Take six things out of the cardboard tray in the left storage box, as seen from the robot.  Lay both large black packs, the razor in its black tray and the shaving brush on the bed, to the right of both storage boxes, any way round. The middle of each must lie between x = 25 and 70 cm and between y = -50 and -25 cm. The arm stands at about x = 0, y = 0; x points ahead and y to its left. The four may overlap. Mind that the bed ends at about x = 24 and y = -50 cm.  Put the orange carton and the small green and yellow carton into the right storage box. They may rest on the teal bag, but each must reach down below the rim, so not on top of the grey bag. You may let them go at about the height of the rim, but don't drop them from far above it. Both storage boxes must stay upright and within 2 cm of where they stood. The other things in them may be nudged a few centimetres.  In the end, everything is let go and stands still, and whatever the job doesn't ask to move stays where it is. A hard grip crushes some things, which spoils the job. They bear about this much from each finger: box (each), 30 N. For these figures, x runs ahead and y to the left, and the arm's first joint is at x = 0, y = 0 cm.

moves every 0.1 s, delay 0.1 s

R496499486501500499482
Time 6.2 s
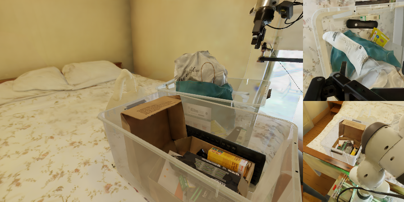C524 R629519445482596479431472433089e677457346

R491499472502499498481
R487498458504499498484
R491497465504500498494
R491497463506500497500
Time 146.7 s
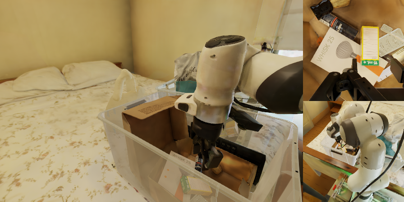C524 R535592335501600510514510401059e636465343

R499542496501503496500
R496543498501503497500
R494544498502503497500
R493538498501503497500
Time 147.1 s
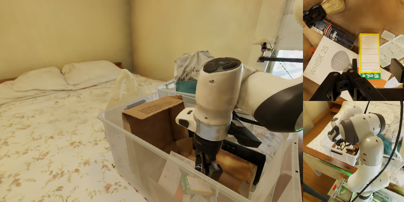C524 R538603334504599511511511401059e630468343

R492534500501502498500
R490529501
R490526503
R491521502501501500500
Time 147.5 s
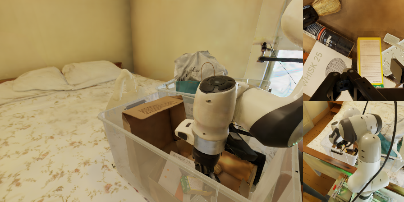C524 R538612334506599512509511401059e624472344

R491519502
R490517502
R490516502501500500500
R490516502
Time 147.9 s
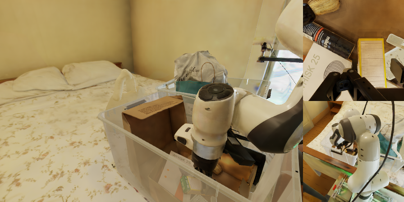C524 R538616335505599512509512401059e622473344

R490514502
R490513502501500501500
R489513502
R491511502
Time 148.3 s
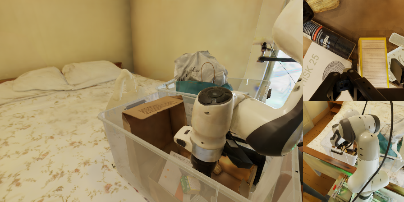C524 R537618335504599513509512401059e620475344

R492510501
R492508501
R492507501
R492507501
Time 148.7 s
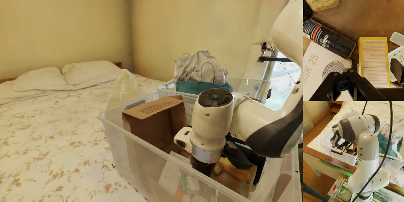C524 R537619335504599513509513401059e620475344

R493507501
R494507501
R496505501
R497503500
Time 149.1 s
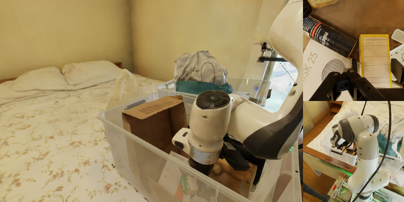C524 R535621335504599513509513401059e619476344

hold
hold
R502498501
R502498501
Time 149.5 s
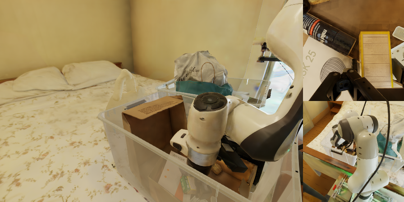C524 R534621335504599513509513401059e617477344

R502498501
R502498501
R502498501
R502498501
R502498501
R502498501
R502498501500500500480
R502498501500500500480
R502498501500500500482
R503498500500500500492
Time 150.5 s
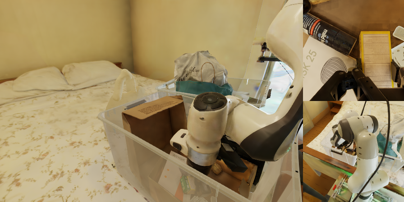C524 R534621336504599514509513401042e617477344

R503500498
R503500498
R503500499
R503500499
R503500499
R502500499
hold
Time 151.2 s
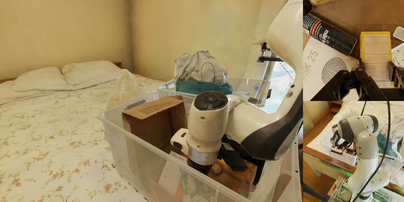C524 R535621336504599514509513401038e618477344

R500488499
R498474499
R498451498
R498431497
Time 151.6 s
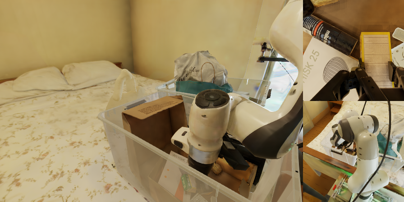C524 R535618336504599514509514401038e620475343

R499443497
R499462498
R501484498
R501498498497499498500
